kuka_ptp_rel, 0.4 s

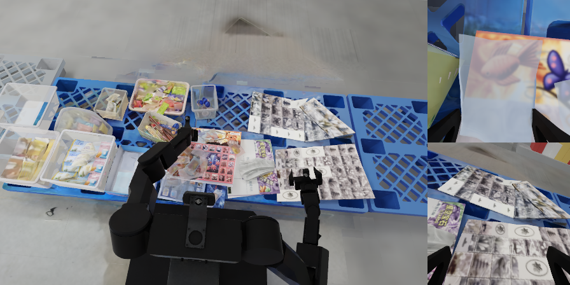R joints 19 38 -21 -100 -25 15 19, 378 -469 220, 94 -2 -33, 8 -95 30, 99. L joints 54 -6 -71 34 70 30 -44, 614 131 39, 35 4 -94, 7 -100 -2, 70. Camera -95 -41 1348, 46 1 -89, 7 -100 2

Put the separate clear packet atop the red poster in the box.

L: PTP_REL {A1 -0.15, A2 -0.07, A3 0.07, A4 -0.14, A5 -0.05, A6 -0.09, A7 0.09}
L: GRIP(62.6)
